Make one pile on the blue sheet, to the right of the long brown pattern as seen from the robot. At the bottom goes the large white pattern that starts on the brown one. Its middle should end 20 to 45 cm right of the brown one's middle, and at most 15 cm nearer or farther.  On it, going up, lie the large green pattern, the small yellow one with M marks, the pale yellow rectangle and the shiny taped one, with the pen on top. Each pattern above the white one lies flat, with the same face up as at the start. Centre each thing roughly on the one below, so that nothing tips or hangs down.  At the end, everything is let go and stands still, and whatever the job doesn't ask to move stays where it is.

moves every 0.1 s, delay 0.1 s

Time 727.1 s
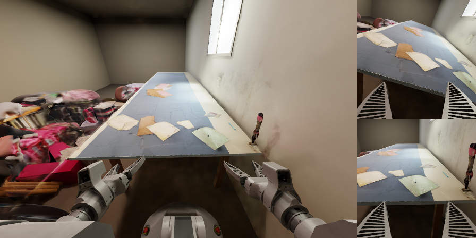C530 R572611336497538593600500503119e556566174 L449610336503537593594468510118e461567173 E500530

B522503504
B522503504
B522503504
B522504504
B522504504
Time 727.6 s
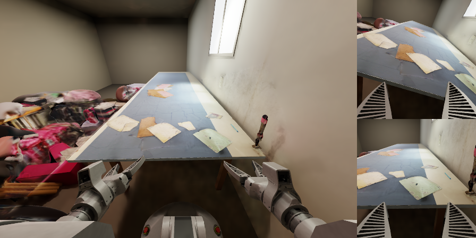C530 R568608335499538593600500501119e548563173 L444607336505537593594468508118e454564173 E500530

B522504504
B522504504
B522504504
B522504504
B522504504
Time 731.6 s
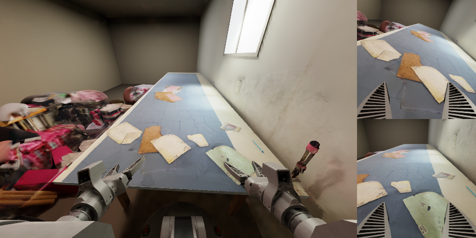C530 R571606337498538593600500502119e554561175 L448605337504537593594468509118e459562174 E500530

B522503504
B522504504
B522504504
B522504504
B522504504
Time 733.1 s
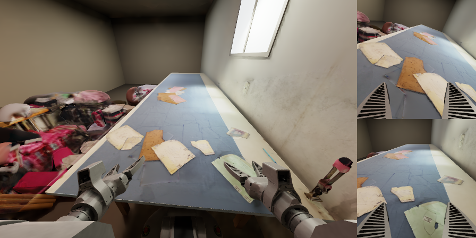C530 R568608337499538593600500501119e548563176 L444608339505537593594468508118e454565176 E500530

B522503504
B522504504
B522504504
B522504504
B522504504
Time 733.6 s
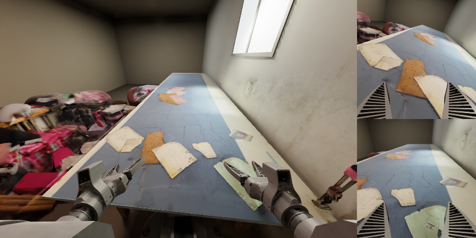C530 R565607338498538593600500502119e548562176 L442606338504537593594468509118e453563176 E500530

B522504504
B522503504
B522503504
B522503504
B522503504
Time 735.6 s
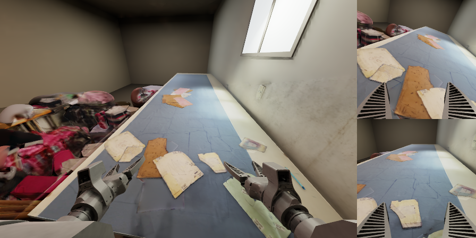C531 R570608336497538592600500503119e553563174 L446607336503537593594468510118e459564173 E500530

hold
hold
hold
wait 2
R498502504499496501495 L505499504499504503495
R496503508498491503495 L511499508498507505495
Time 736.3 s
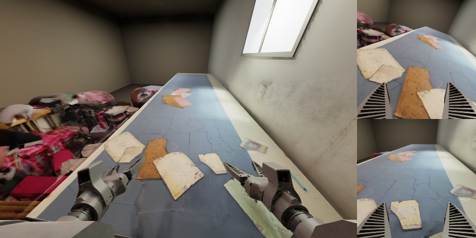C530 R570609339496539592600501504117e556567180 L448608339505538592595469508117e455568179 E500530

R492504515497486502492 L518497513496512509492e456531519
R489506519496483500492 L521497516495514511492e447541532
R487507521495482498492 L526494519496516512492
R486507521495481497492 L524493520497516512492
R486507521496481495492 L523493520497515512492
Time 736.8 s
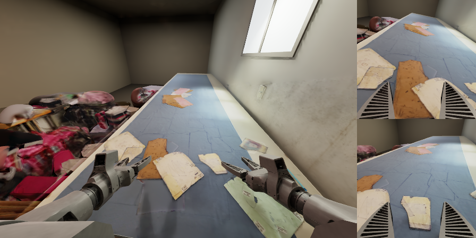C530 R565613346471547583595502532100e573585195 L457608346517548586598486488101e436583194 E500530

R487508521496482493492 L523493520496515512492
R487508520496483492492 L521493520499515513492
R493503513498490495492 L509495514497508510492e425486560
R492504512498489495492e536499532 L509498513495508510492e422473573
R487509512496486493492e544495541 L512500514492510513492e421461594
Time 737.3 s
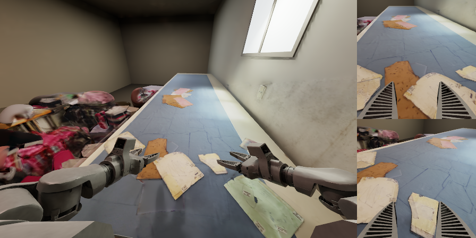C530 R560617354457555571584496554083e596592217 L467607352526554580595498469086e412589224 E500530

R487511516496483489492 L514499518491514518492e415439613
R487510516497483489492 L513498521491516521492e417414625
R488509517497484488492 L507499524490517525492e427390628
R488508517498484488492 L497502526491514527492e446374622
R490507518498485487492 L486500531493511527492e473378606
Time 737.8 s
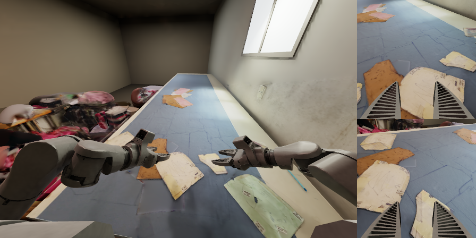C530 R552624360450568553563487576066e614587240 L483610354534570563583510445070e391569259 E500530

R491507518499485487492 L486497533495508524492e494387592
R493505520500485487492 L492495532495509522492e511395587
R493504521500485487492 L495496530493509522492e524398586
R494501523501486486492 L496499529492509523492e538397585
R494498525502486486492 L494504524490509525492e550402582
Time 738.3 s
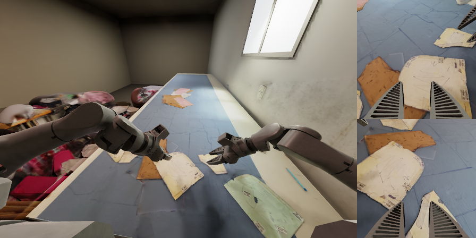C530 R545632364454581535537481591049e622577264 L487616357526583550570519431054e392538292 E500530

R492497526502486487492 L493510520488509526492e561410578
R492495527502486488492 L487516514486508525492e563424566
R490495527501485489492 L483519509486506523492e560442551
R488496525501485489492 L487515504489503515492e545466531
R485497524501485489492 L496519493490501507492
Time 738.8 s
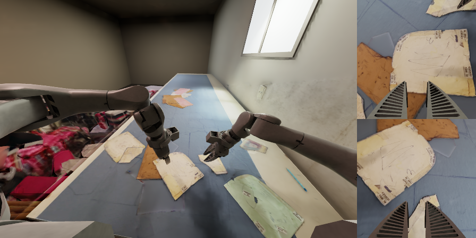C530 R541637372466591523507478597031e617570286 L483628357503597526556520420038e410517316 E500530

R482500520500485489492 L497526484489500503492
R480501518499484489492e478481544 L496529480488499502492e515501509
R480502517498484489492e477476543 L493531478488498501492e512500507
R484496522499486491492 L494523486491498500492
R489495517501491494492 L496515492495498500492
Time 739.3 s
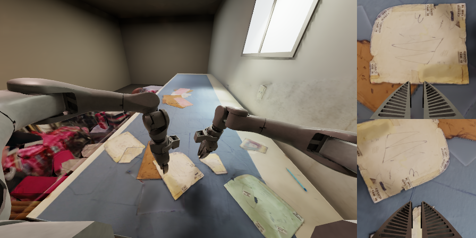C530 R534641378480597511478484596014e607564305 L481640348500600507557506418022e418516321 E500530

R488502512499490493494 L495515489495499500492
R488508509497487491500e475480528 L495515488494499500492e506496502
R488503510498490494500e482478524 L496511491495499500493e507491503
R490495514500492496500 L501500503500500499495
R491500510499492495500 L502499505
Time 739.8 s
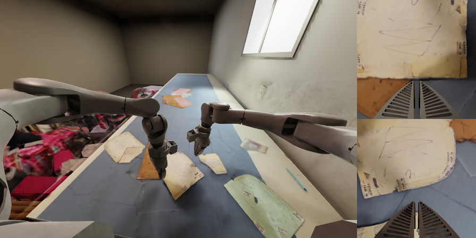C530 R530643382489599506461491592006e596557316 L479646344500600500558500418006e419516322 E500530

R491504505498492494500 Le505490501
R492503506498493495500e483483515 Le507487502
R494501505499495497500e490481512 L503497505
R494495508501496498500
R495499505500496498500
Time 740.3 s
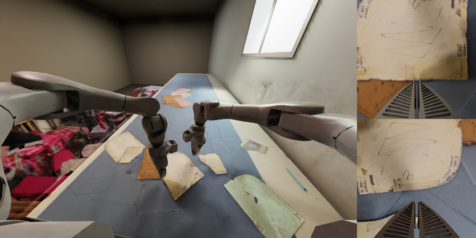C530 R527645384496600502452496588006e588552322 L479645345500600500558500418005e421513322 E500530

R495503502498495498500 L499501499e507489501
R496503502498495497500e487485509 Le509487501
R496503502499496497500e488482509 L502497504
R495495507
R497497503
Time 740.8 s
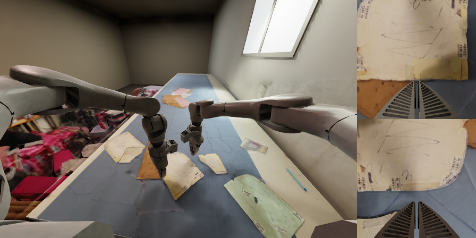C530 R525646386500600500447500585006e584548324 L479646345500600500558500418005e422510322 E500530

hold
hold
hold
hold
hold
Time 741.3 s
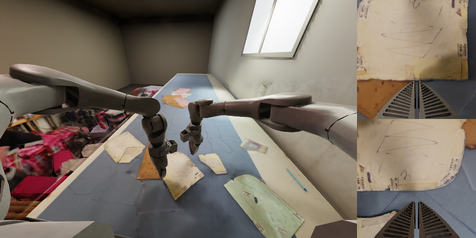C530 R525646385500600500446500584006e584547324 L479646344500600500558500418005e422510322 E500530

hold
R499505495 L499505494
R499510491 L498509490
R500510491 L497508491
R501510494e502491502 L498508494
R502510496e500488503 L498508496e503500501
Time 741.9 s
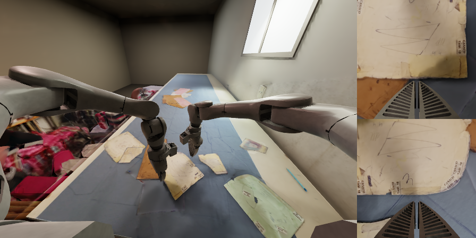C530 R525651381500600499446501584006e584548324 L479648342501600500557500418005e421511322 E500530

R499502503 L498508495e504499502
R499503501 L500505498
R500505498 L500504499
R500505498e499491502 L500504498
R501506498e498490503 L500505498
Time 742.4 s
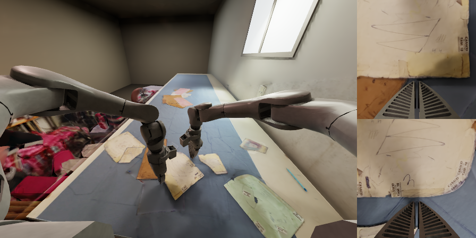C530 R525653381500600499447501585006e584545325 L478651340500600500558500418005e422511322 E500530

R499500504 L500506499
R499502502 L499505499
R499503500 L499504499
R500502499 L499502499
R500502498e499495501
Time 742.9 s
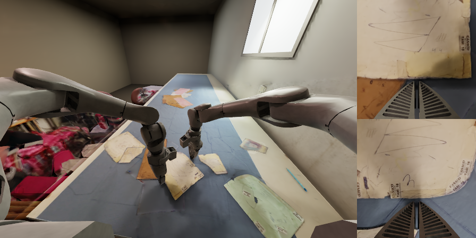C530 R525653382500600501446499584006e584543326 L478653340500600500557500418005e422512322 E500530

R500502498e499495501
hold
R500502498
R500502498
R500502498
R500502498
R500502498 L500501500
R500502498
R500502498
R500502498
R500502498
R500502498
R500502498
R500502498
R500502498
R500502498
R500502498 L500501500
R500502499
R500502498
R500502498
